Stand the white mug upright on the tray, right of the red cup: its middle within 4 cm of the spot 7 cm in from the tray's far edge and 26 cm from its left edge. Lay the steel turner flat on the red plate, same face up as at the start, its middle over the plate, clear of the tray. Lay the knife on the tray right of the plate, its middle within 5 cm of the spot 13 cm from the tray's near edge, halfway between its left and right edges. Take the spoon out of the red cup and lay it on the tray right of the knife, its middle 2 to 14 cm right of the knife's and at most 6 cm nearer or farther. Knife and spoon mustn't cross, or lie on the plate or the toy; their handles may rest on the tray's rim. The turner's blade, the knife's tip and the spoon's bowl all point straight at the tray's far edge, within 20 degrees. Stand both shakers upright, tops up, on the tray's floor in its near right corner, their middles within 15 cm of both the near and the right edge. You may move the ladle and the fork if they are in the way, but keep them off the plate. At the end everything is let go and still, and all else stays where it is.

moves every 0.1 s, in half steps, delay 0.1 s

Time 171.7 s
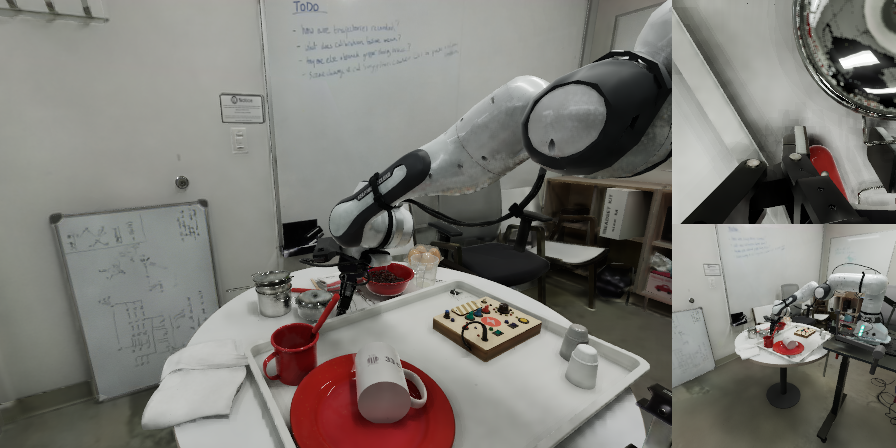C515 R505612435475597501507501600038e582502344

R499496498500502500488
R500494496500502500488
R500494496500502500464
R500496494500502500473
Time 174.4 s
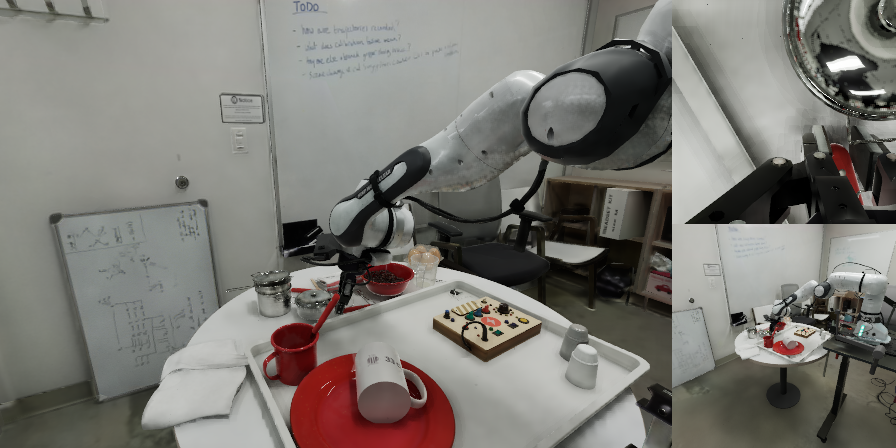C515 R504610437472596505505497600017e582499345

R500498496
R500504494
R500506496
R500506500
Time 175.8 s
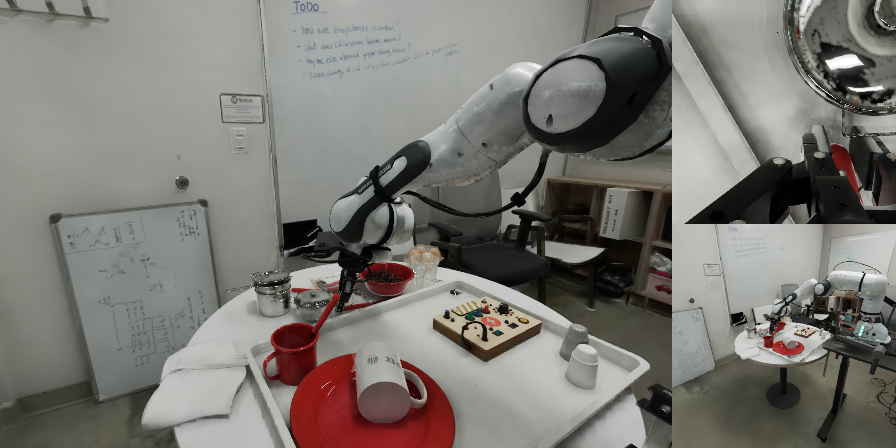C515 R504609436472596504505497600017e582496345

R500504500
R500506500
R501504497
hold
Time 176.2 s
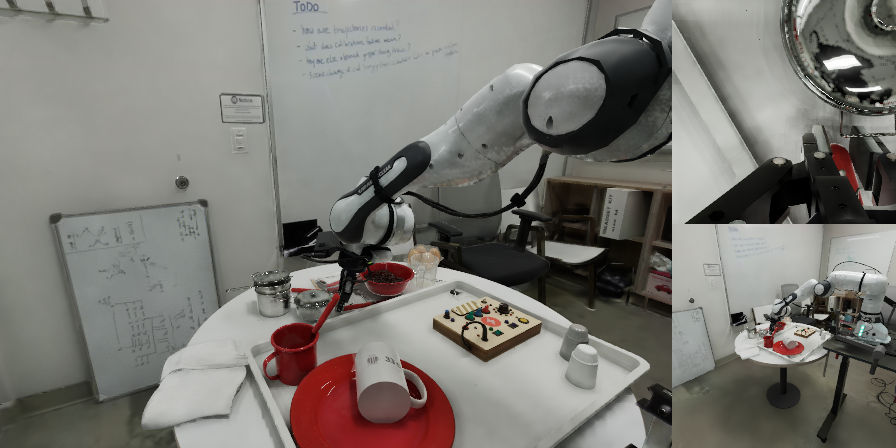C515 R504609437472596504505497600017e582497345

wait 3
R502500499499496498490
R506500500499490498490
R509504501500486500490
R510508502500484500490
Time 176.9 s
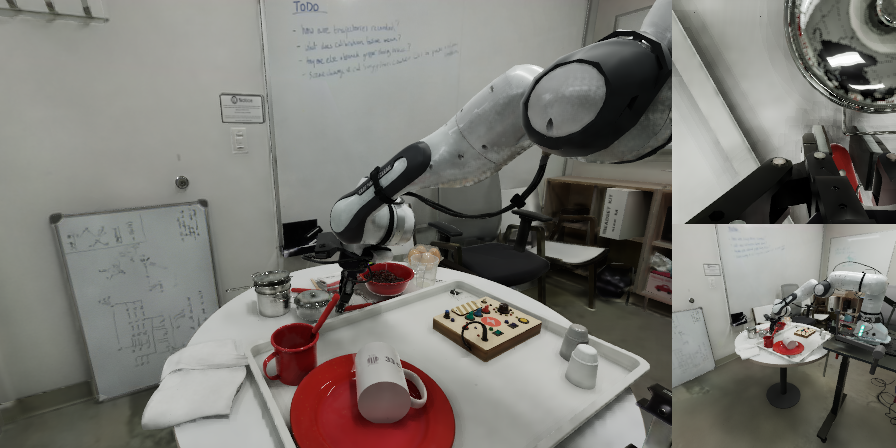C515 R505609437473596503502497600017e582497345

R509508501500488500514
R507506501500492500510
R503504501499496503510
hold
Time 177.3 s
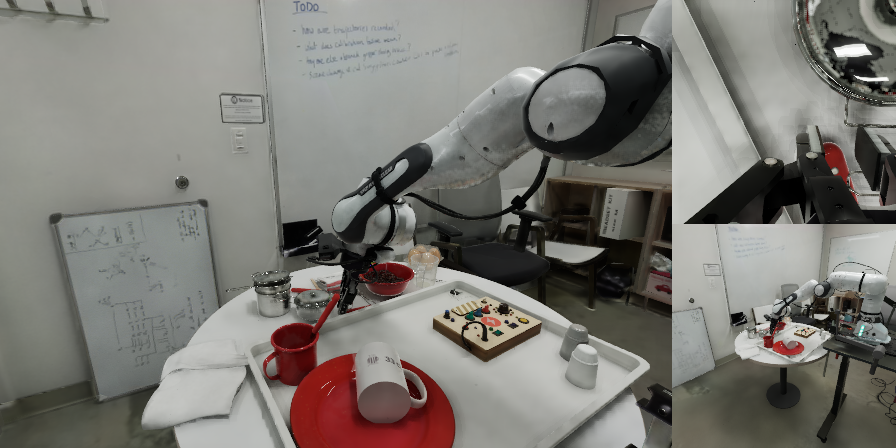C515 R506610437473596503497497600026e583498345

hold
hold
hold
hold
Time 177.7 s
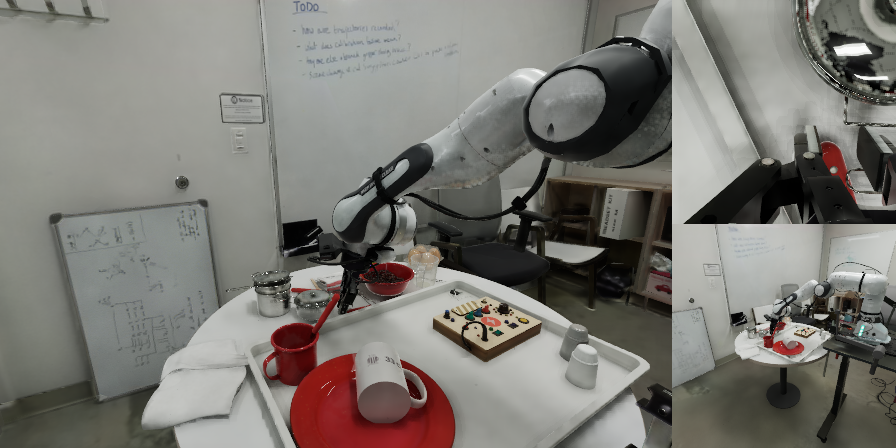C515 R506610437472596502497497600026e583499345

hold
hold
hold
R504498498506486498500
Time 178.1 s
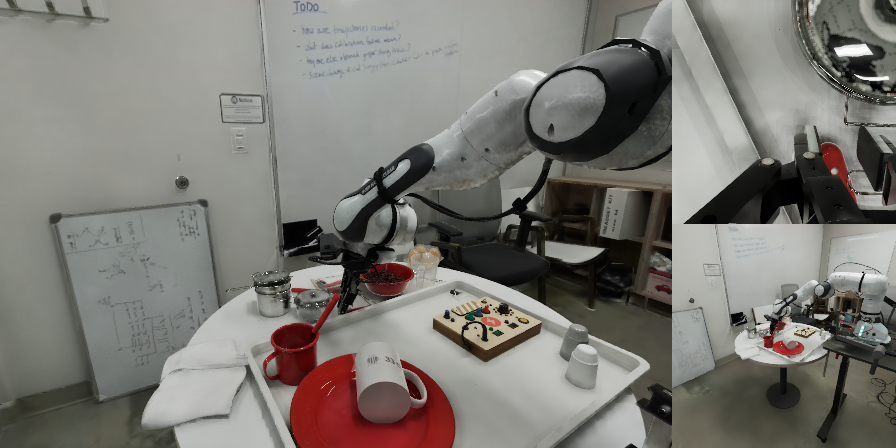C515 R506610437471596501497498600026e583499346

R510496498507474497500
R515494500510464498500
R522492501510460498500
R527492502510464498500
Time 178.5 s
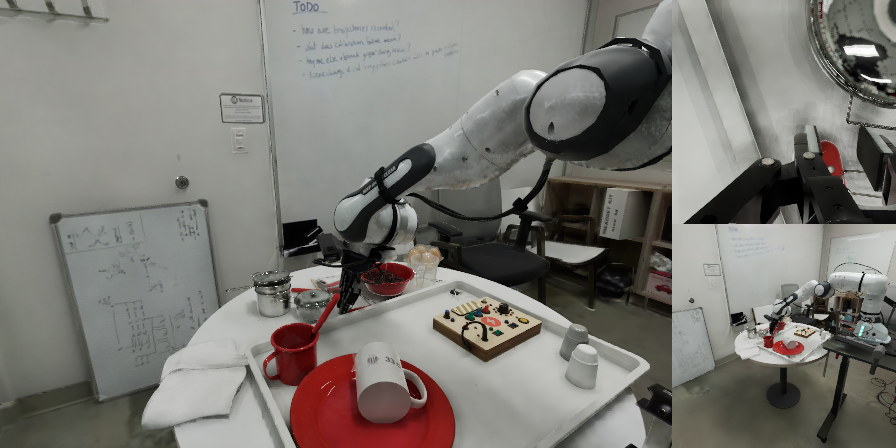C515 R507610438472596502482493598026e584499346

R528494499508468499500
R524492496507472497500
R522490495506480498500
R520488496503488497500
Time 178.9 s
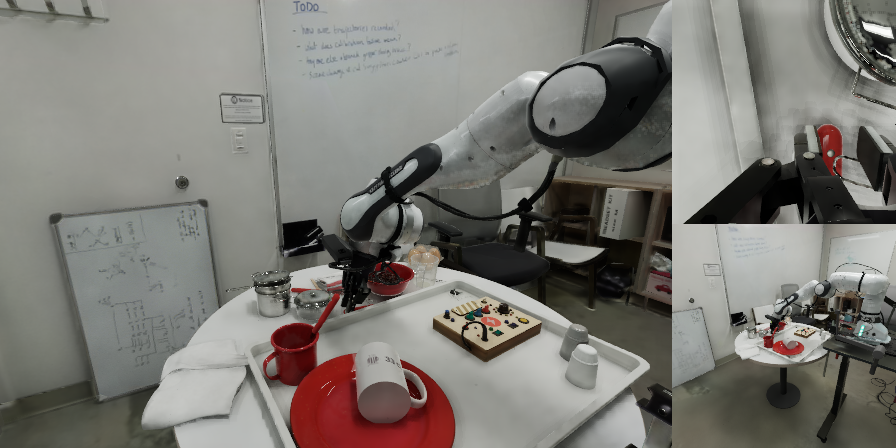C515 R510611439471596501468489594026e586499347

R520488496501494497500
R515488494
R511490491
R509490490
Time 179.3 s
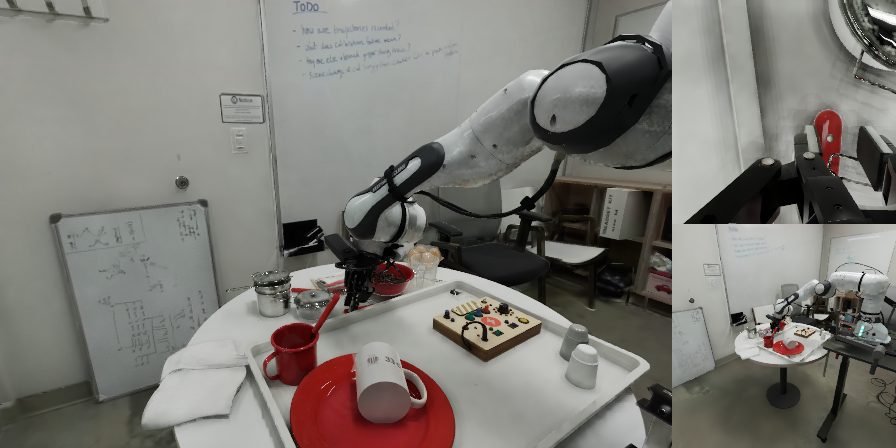C515 R512611440471596501466489593026e587498348

R506490489
R506490489
R507494486
R509504479
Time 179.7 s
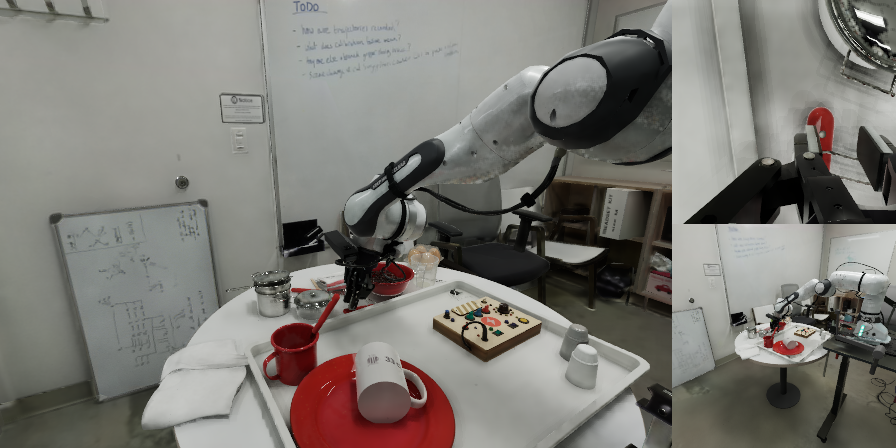C515 R511607442471596503466487593026e587496348

R511518474
R512528471
R510530476
R505520487
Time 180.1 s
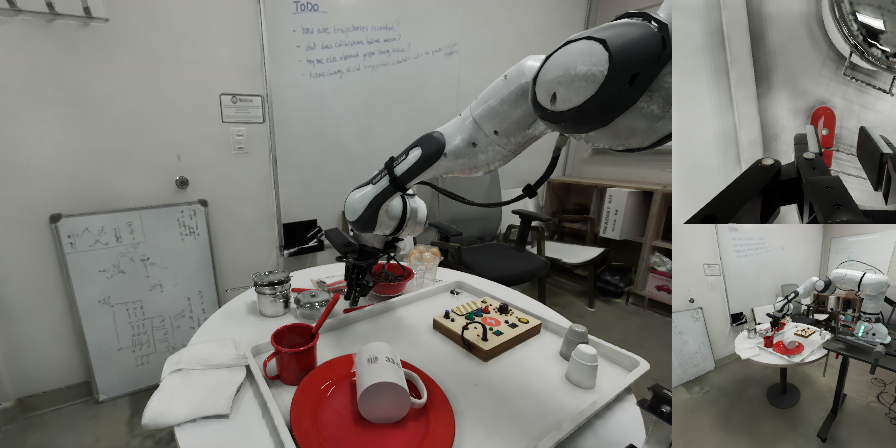C515 R512607439472596501465488593026e587493349

R503508497
R500500504
R499498507
R499498507
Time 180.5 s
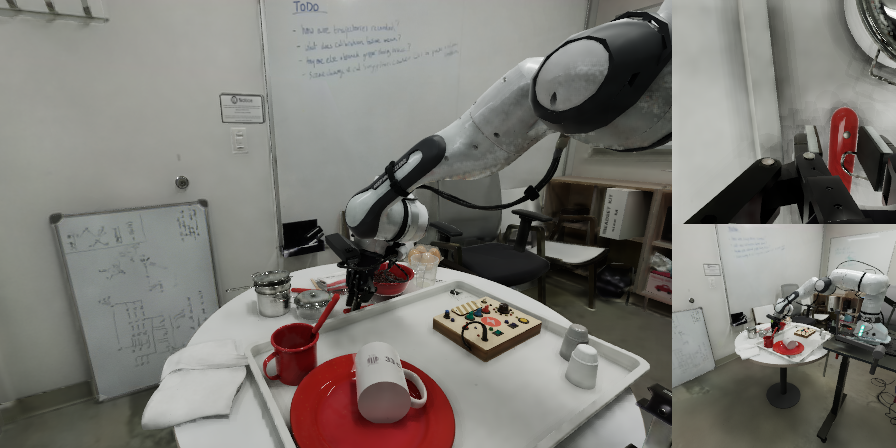C515 R513609438472596501465489593026e587493349

R498498505
R498498505
R498498505
R497500503
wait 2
R499504498
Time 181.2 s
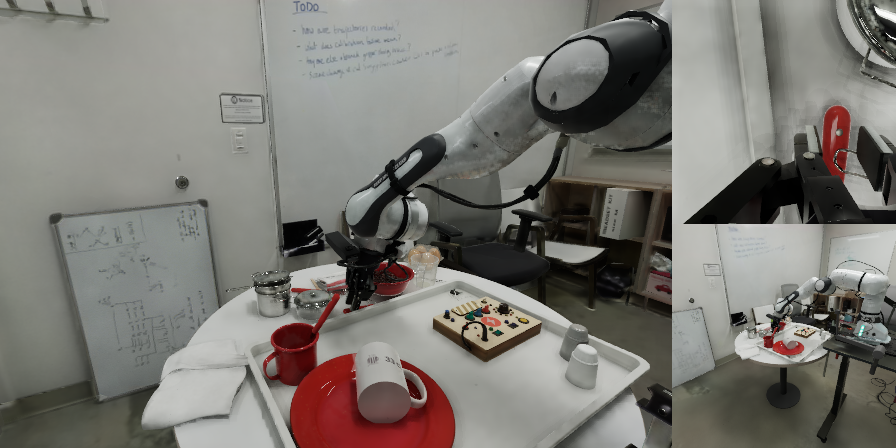C515 R513609439472596501465489593026e587493349

R499504498
R499504498
R499504498
R500500500
R503494503
R518492512501504497500
R534490518500506496500
R530490515501506497500
R534490514499506498500
R535488511499506498500
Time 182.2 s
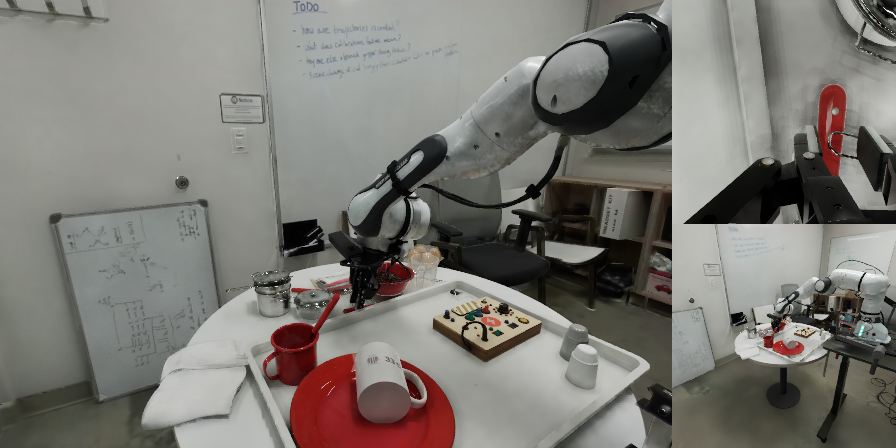C515 R516609441474597503466489593026e588493349

R537488510499506498500
R534488508
R530488505
R523488499497504499500
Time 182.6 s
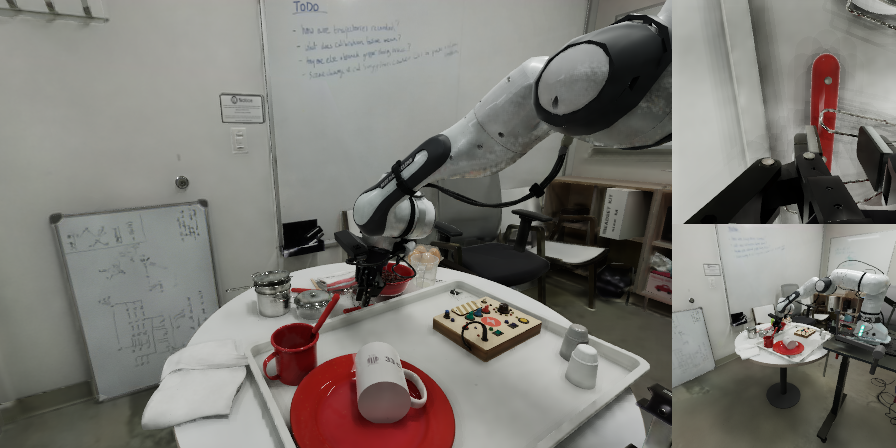C515 R520609444475597504468488594026e589493350

R517494495
R511498491
R508504488
R506508489
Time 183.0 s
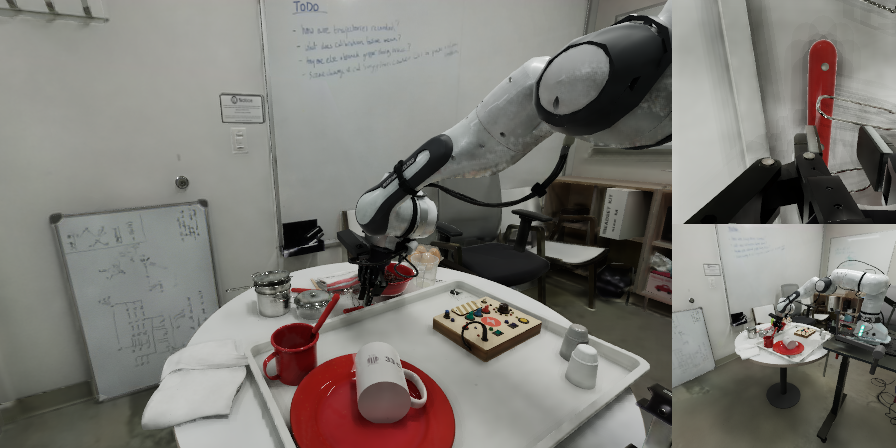C515 R521609444475597504469488594026e590493350

R506506489
R504506490
R505504491
R505502491
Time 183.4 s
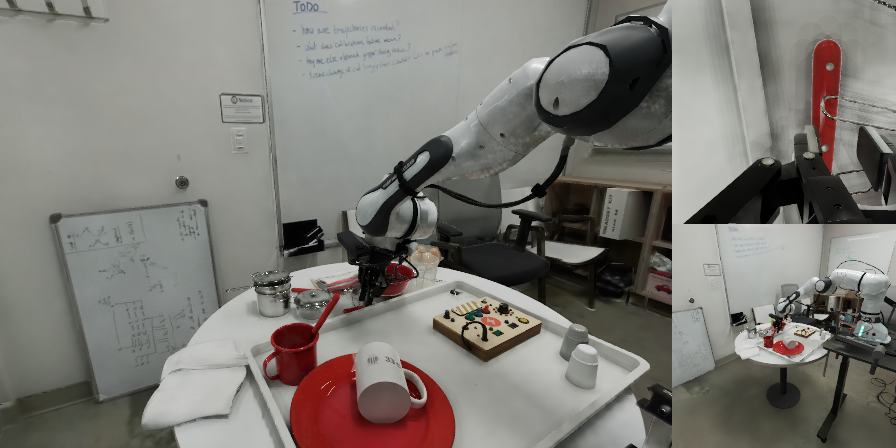C515 R522610444475597503469489594026e590493350

R505502491
R505502491
R504500494
R503498497
R502496499
R502494499
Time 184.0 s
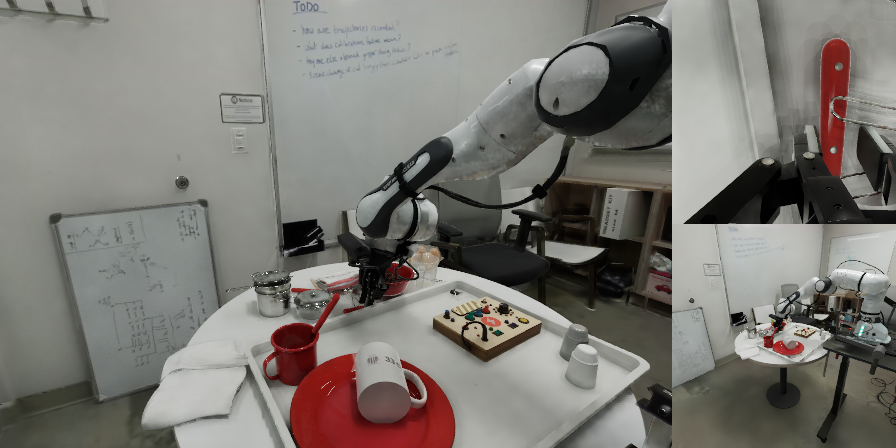C515 R522611443476597502469490595026e590493350

R503494501
R501494502
R500494500
R497496499
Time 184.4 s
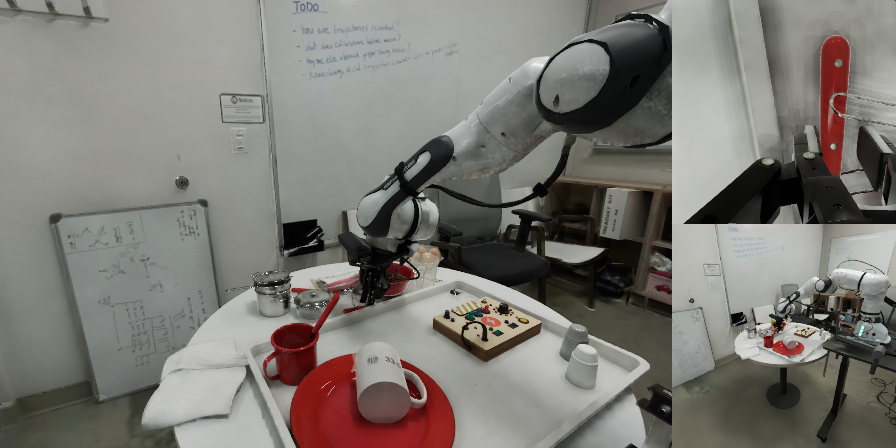C515 R522610443476597503469490595026e590492350

hold
hold
hold
hold
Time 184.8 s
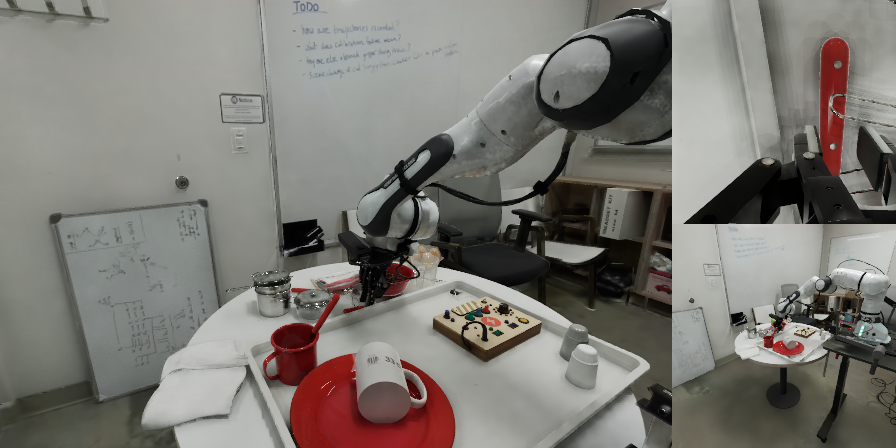C515 R522610443476597503469490595026e590491351

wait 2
R500506500
R501512497
R499514498
R497514499
R498514501
R497516503
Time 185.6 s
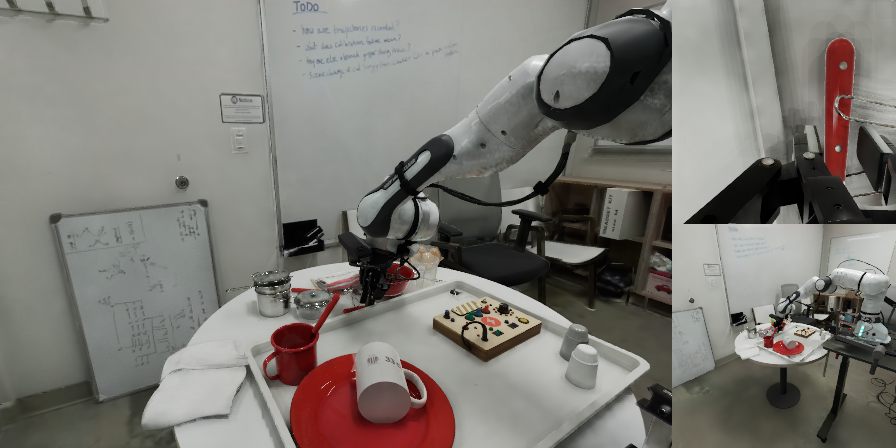C515 R522610442476597502469490595026e590491351

R497518503
R497520503
R497520503
R496520506
R496518506
R496518506
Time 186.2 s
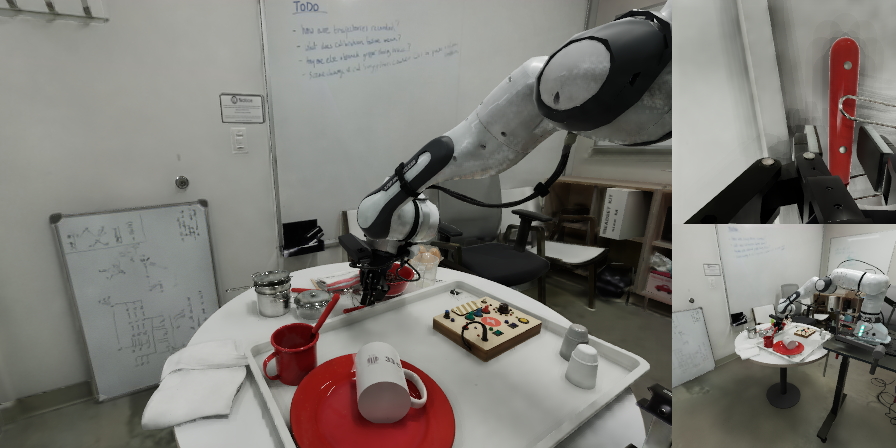C515 R522611442476597502469490595026e590491351

R496518506502500499474
R496518506502500499474
R496518506502500499477
R495514509503500501486
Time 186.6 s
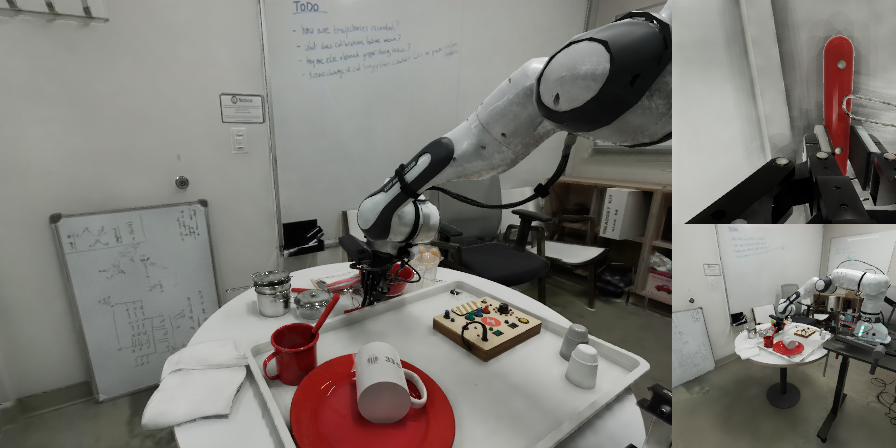C515 R522612442476597502469490595013e590492350

R496512506502500499487
R496512506502498499487
R498512505502498499487
R498512505
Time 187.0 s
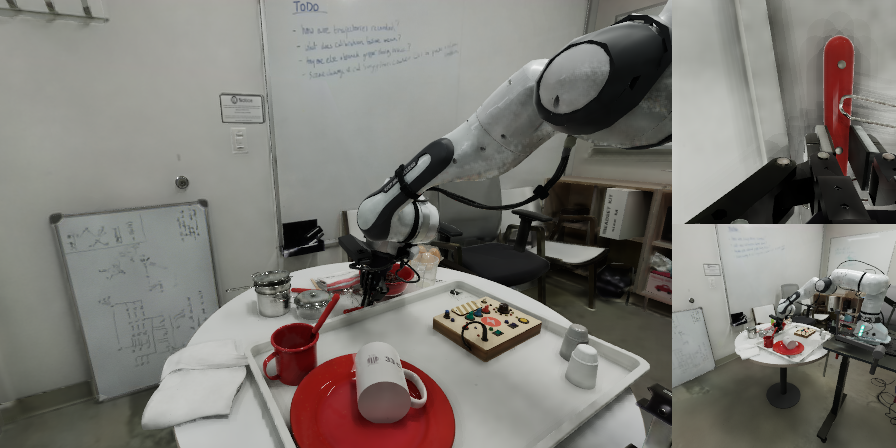C515 R522612442475597502469490595013e590492350

R497512503
R497512503
R497512503
R498502501501498502490
R498492501500496504490
R497486499499494507490
R498482496498492510490
R498476494497490512490
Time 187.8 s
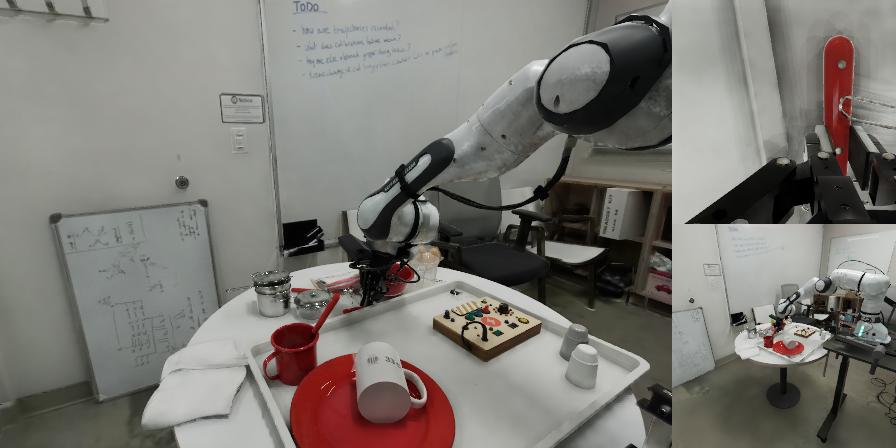C515 R522612442474596502469490595013e591492351

R495468493495490515490
R494462492494492518490
R492458490493492520490
R488454488493492520490
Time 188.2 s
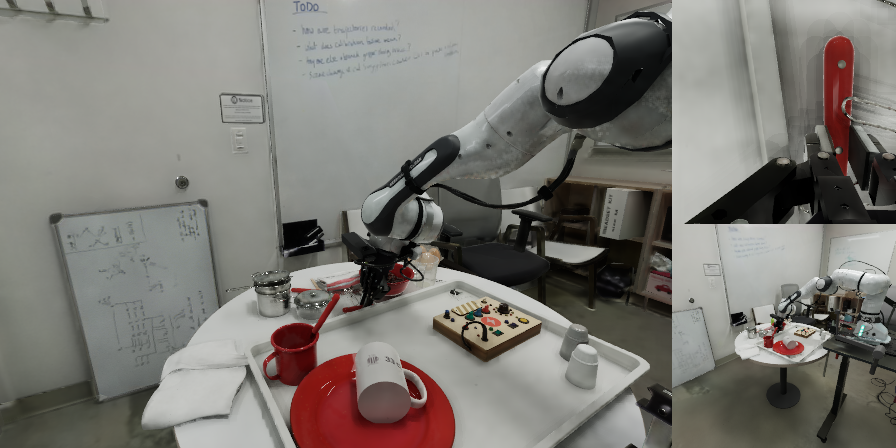C515 R521610441468595499467490594013e594492352

R486452487491490521490
R482450484492490523490
R481448482490488524490
R475442478490490522490
